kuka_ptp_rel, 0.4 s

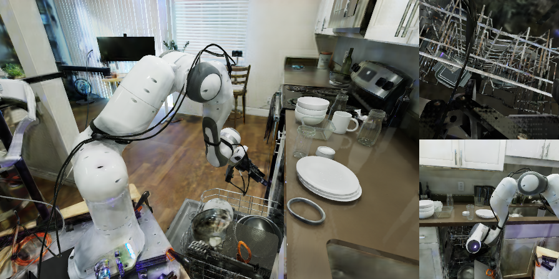R joints -3 41 12 -115 -104 124 130, 645 -57 -151, 49 -69 -53, 66 69 -29, 85. Camera -25 -506 484, 52 71 -48, 81 -59 2

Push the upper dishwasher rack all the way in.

PTP_REL {A1 -0.14, A2 0.10, A3 0.05, A4 0.07, A5 -0.11, A6 0.00, A7 -0.01}
GRIP(84.8)
